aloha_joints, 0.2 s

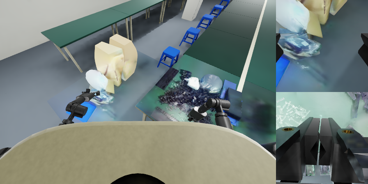R joints -92 69 101 -87 17 89 32, 381 -493 49, -3 -5 -100, -68 -73 6, 1. L joints -81 -91 104 -100 20 45 -20, 608 416 186, 75 2 -66, 1 -100 -3, 78. Torso joints 309. Base. Camera 120 0 935, 54 0 -84, 0 -100 0
[-1.413, -1.583, 1.818, -1.750, 0.341, 0.784, -0.354, 1.00, -1.612, 1.208, 1.767, -1.511, 0.305, 1.558, 0.551, 0.02, 0.309, 0.000, 0.000, 0.000]

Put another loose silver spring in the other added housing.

[-1.413, -1.583, 1.818, -1.751, 0.341, 0.784, -0.354, 1.00, -1.702, 1.211, 1.788, -1.585, 0.354, 1.554, 0.545, 0.00, 0.309, 0.000, 0.000, 0.004]
